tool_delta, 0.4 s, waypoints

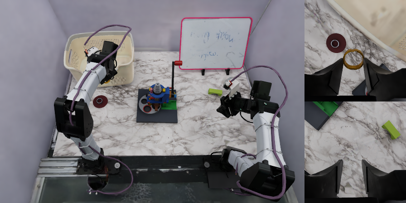R 332 764 406, -48 67 56, 76 0 65, 42. L -233 755 563, -40 78 47, 71 -6 70, 44. Camera 940, 1 87 49, 100 -1 0

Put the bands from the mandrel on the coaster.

R500500500500500500501 L455427588524490476497
